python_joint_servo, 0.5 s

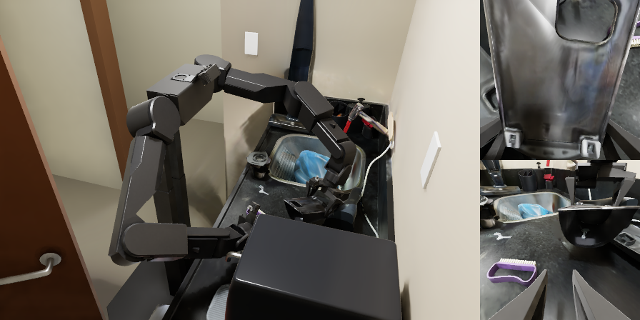R joints -28 56 68 -99 -42 19 -13, 460 -131 104, 38 89 -23, 92 -39 0, 27. L joints 80 -6 -107 44 14 -70 22, 606 11 102, -29 -41 -87, -81 58 0, 92. Torso joints 0. Base. Camera 686 -985 959, -29 77 -56, 94 35 0
right.servo_j([-0.487, 0.970, 1.187, -1.732, -0.730, 0.337, -0.220])
right.gripper.move(0.027)
left.servo_j([1.392, -0.109, -1.861, 0.769, 0.241, -1.222, 0.386])
left.gripper.move(0.092)
torso.move(0.000)
base.move(0.000, 0.000, 0.000)

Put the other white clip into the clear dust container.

right.servo_j([-0.585, 0.967, 1.244, -1.778, -0.696, 0.535, -0.124])
right.gripper.move(0.028)
left.gripper.move(0.082)
